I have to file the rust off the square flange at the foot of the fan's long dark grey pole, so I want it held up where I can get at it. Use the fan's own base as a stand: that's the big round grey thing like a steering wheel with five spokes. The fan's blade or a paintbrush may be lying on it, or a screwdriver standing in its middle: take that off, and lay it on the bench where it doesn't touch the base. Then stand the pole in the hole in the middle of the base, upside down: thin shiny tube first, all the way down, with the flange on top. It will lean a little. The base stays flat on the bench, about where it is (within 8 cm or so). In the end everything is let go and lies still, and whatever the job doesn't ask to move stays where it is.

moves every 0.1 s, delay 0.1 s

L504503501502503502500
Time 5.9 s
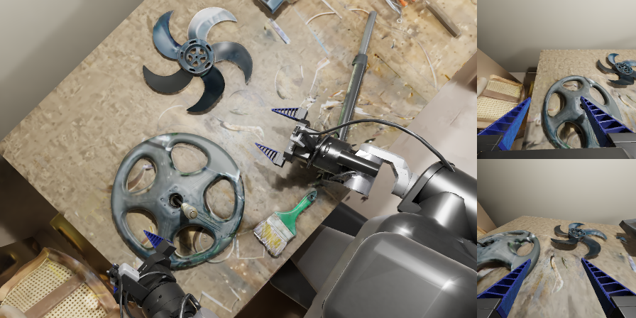C584 R520752298413526542544499590104e636704239 L438720220438556556567500574103e521719151

L508507502503506505500
L514513500504509507494e521494454
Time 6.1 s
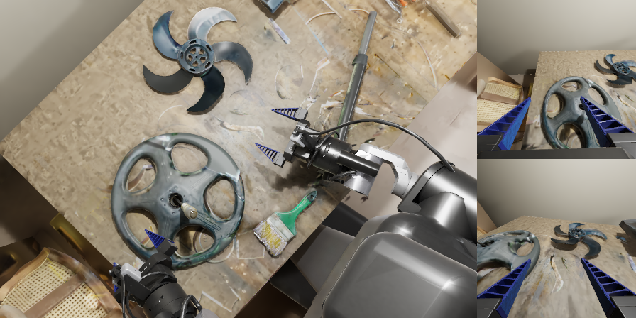C584 R520752298413526542544499590104e636704239 L439721220439553559569500572103e523719148

L519516502506512509494e520488442
L521521501505514509491
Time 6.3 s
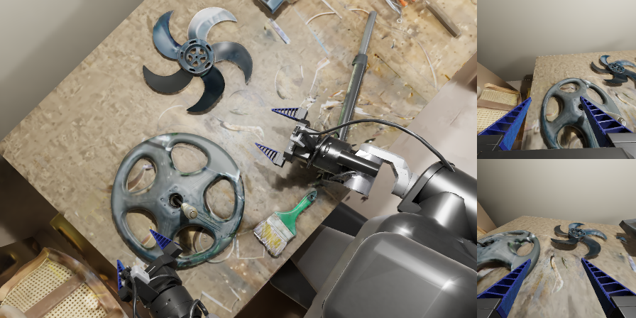C584 R520752298413526542544499590104e636704239 L442722221440546566575502566100e528717139

L521522501506514509494
L520521500506513509493
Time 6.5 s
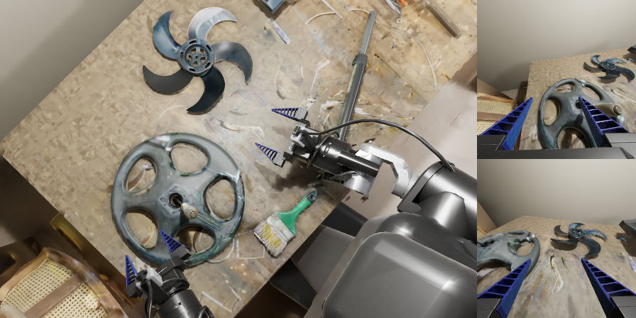C584 R520752298413526542544499590104e636704239 L447726223446535576583506556094e532713126

L521523500506513508495
L521522501506513509492
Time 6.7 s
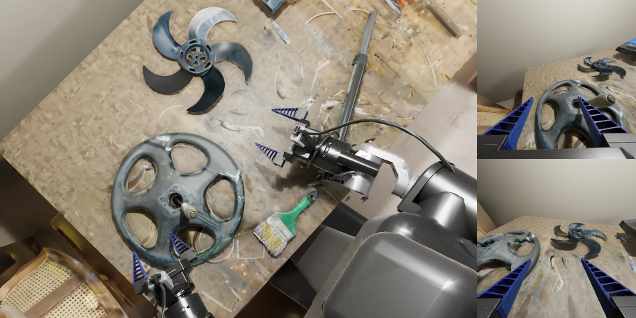C584 R520752298413526542544499590104e636704239 L450728223450529581586509550092e531709119

L520524500505513509494
L521524501505514509493
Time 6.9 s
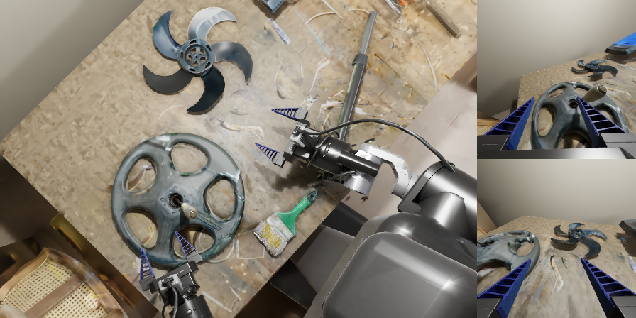C584 R520752298413526542544499590104e636704239 L455733224458519589591514540086e519698109

L521523501505514510495
L522523501505515511493
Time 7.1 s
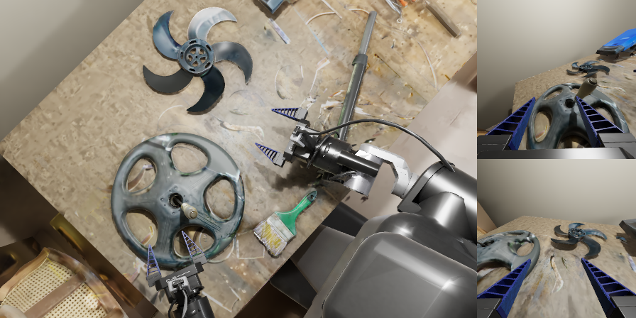C584 R520752298413526542544499590104e636704239 L458735224463514592592517534084e508692106

L521521501504514510494
L512513501503509506500
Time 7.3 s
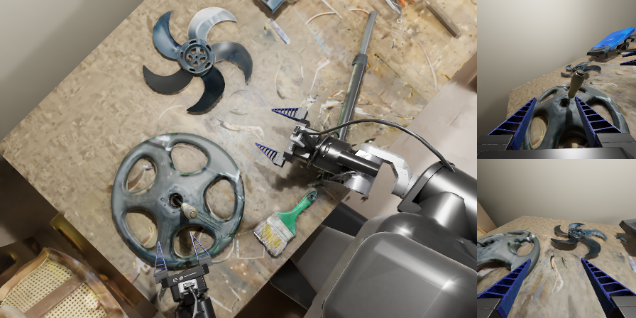C584 R520752298413526542544499590104e636704239 L463739224472507596594523525080e498688109

L508510501503507505495
L509508502503507505495
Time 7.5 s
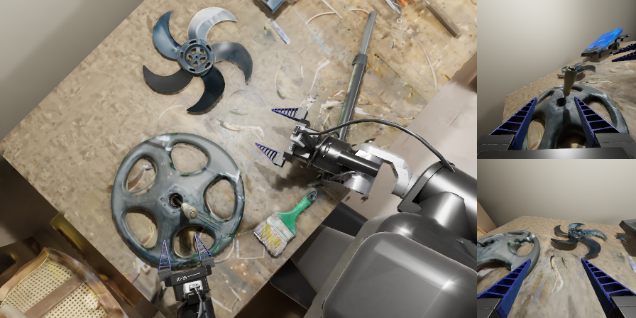C584 R520752298413526542544499590104e636704239 L465742224478504597594527520078e496689111

L509509501502506504500
L507507501502504504500
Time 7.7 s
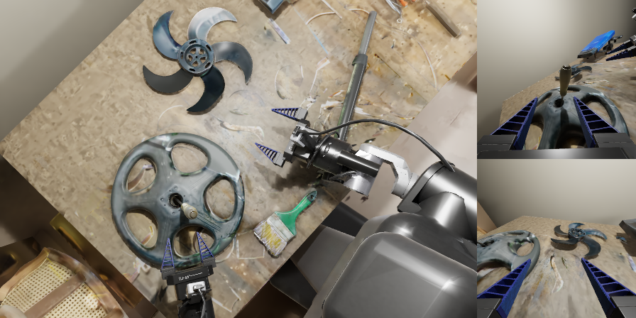C584 R520752298413526542544499590104e636704239 L467743225483501598594530516075e495690113

L505506501502503503500
L504504501502503502500
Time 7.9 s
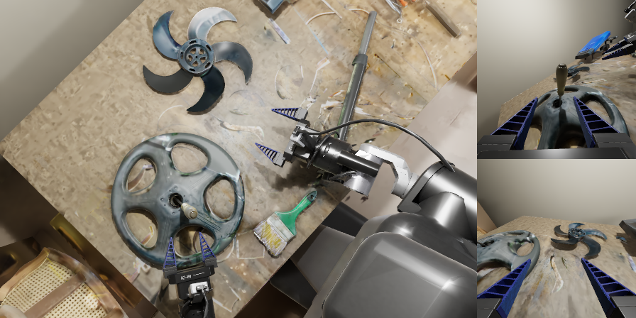C584 R520752298413526542544499590104e636704239 L469744225485499599594532514075e494692115

L504504501502503502500
L505504501502504502500
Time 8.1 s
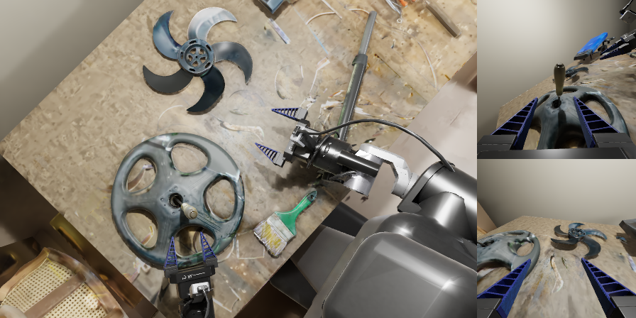C584 R520752298413526542544499590104e636704239 L470745225488497599593534512075e494693117

L505505501501504503500
L503504501501502502500
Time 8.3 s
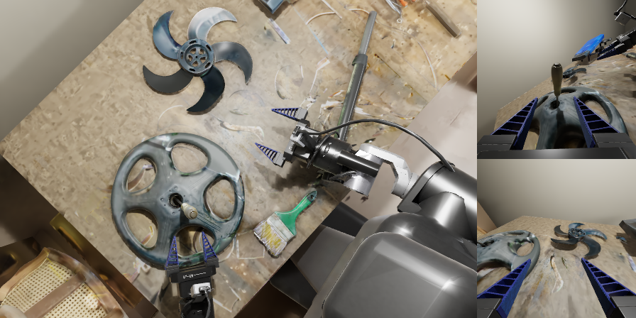C584 R520752298413526542544499590104e636704239 L470746225490496599593535510075e494694118

L502502501
hold
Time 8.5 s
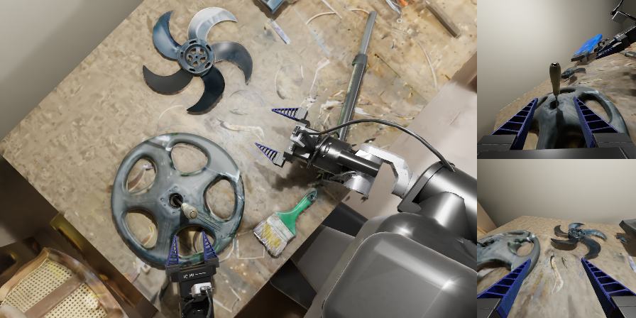C584 R520752298413526542544499590104e636704239 L471747225491496600593536510075e493694118

hold
hold
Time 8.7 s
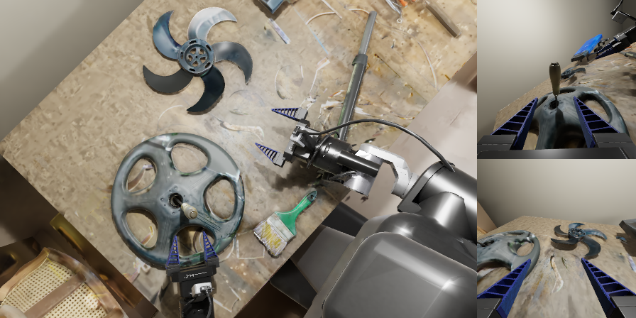C584 R520752298413526542544499590104e636704239 L471747225491496600593536510075e493694119

L500499508
L498499516
L496498526499501500500
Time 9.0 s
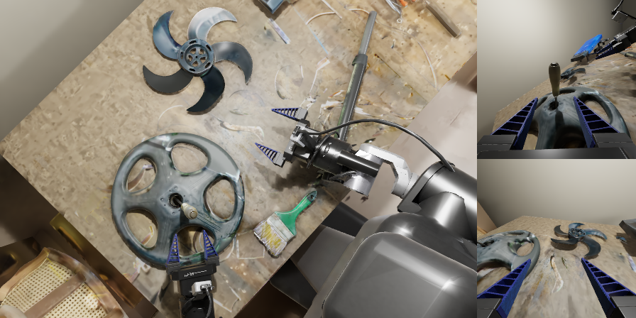C584 R520752298413526542544499590104e636704239 L471747227492496600593536509075e493695120

L495497531
L496495528
